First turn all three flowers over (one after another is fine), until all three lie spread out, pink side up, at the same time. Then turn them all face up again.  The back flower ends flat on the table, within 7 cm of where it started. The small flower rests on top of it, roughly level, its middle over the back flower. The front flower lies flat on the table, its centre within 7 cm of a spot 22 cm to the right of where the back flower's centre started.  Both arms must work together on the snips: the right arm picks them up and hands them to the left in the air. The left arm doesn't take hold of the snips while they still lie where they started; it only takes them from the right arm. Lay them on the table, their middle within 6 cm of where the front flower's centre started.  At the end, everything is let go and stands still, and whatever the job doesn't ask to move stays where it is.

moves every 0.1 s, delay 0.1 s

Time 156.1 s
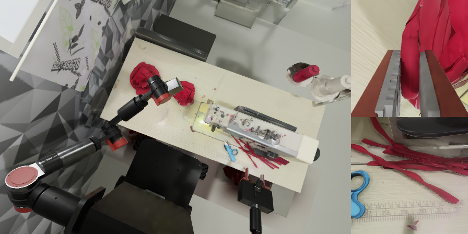C582 R597729214529563572592501461070e563709096 L496738315523597509590475536009e430692264

L480527492
L486519494
L491517496
L492517497
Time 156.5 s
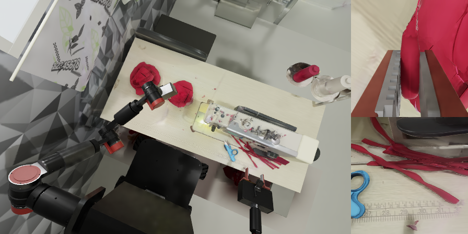C582 R597729214529563572592501461070e563709096 L489747312523597509590475536009e424700260

L493515497
L494512498
L495509499
L496508499
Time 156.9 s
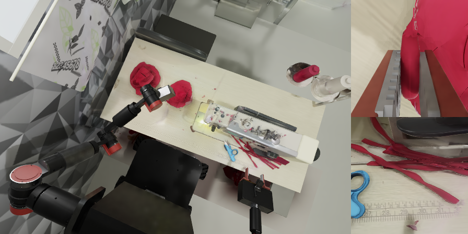C582 R597729214529563572592501461070e563709096 L487753311523597509590475536009e421703258

L497506499
L498505499
L498504499
L498504500
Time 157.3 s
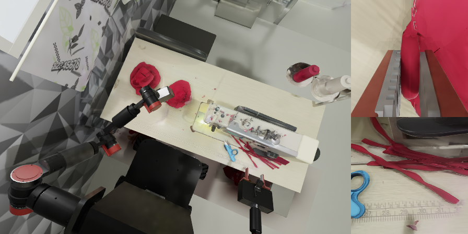C582 R597729214529563572592501461070e563709096 L485756310523597509590475536009e420705257

L498504500
L498504499
L499502500
hold
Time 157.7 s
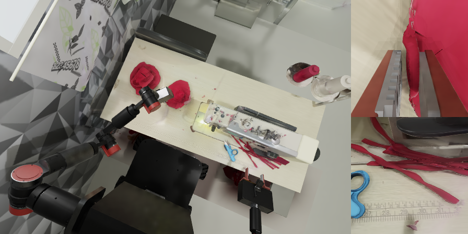C582 R597729214529563572592501461070e563709096 L485758310523597509590475536009e419705257

hold
hold
hold
L500500500500500500514
L500500500500500500508
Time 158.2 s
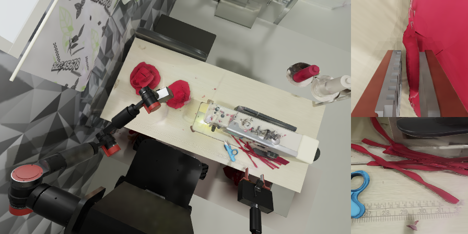C582 R597729214529563572592501461070e563709096 L485758310523597509590475536011e419705256

hold
hold
hold
hold
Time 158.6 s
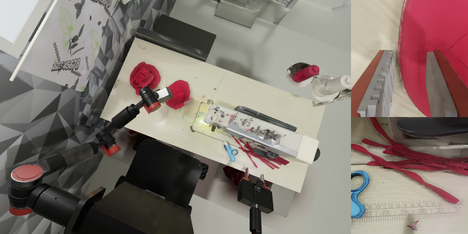C582 R597729214529563572592501461070e563709096 L485758310523597509590475536017e419705257

hold
L497477498500500500517
L493453496500500500517
L496446496500500500533
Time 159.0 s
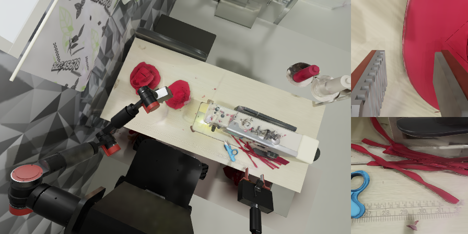C582 R597729214529563572592501461070e563709096 L483751310522597509590476536029e420704257

L499446496500500500525
L501469499500500499515
L501493500
hold
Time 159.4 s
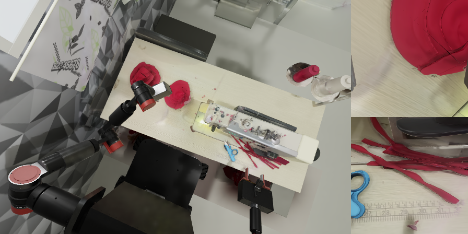C582 R597729214529563572592501461070e563709096 L483734309523597510590475536059e424700261

hold
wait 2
R498502502499499500500e502502503
R494509508497495501500e508508513
R488516516494490503500e515514525
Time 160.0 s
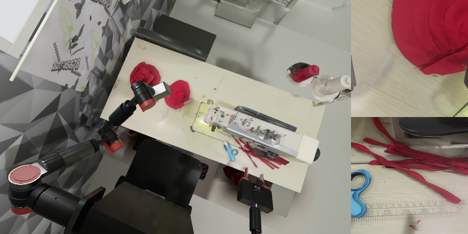C582 R596731215528564572593501463070e564710098 L483734309523597509590475536059e424700261

R482519522491485503500e523519537
R479518525490480502500e528519545
R477514526489477502500e531516551
R478509523489476501500e533511555
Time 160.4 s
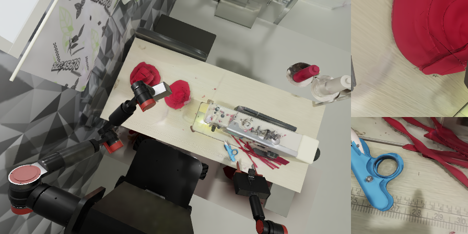C582 R587739224507575566599501489070e574717113 L483734309523597509590475536059e424700261

R482502519490475499500e532505553
R486497514491476498500e530500550
R491494509492479498500e525496542
R495493505494484499500e520495532
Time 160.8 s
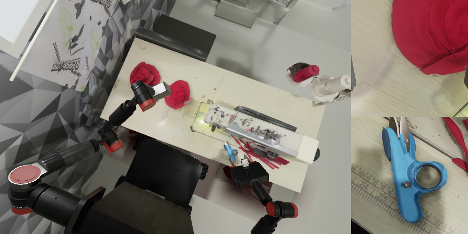C582 R579740231486584552597500526070e586719135 L483734309523597509590475536059e424700261

R498494503497491499500e511496518
R499497501499496499500e504498507
hold
hold
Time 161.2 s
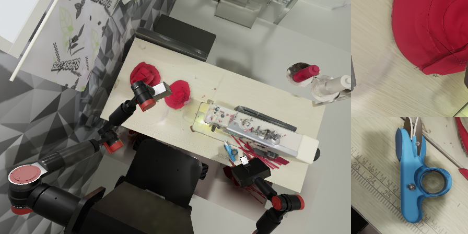C582 R578738232481587546593500537070e591717143 L483734309523597509590475536059e424700261

hold
hold
R501506499500500500483
R502512497500500500483
R502513495500500500491
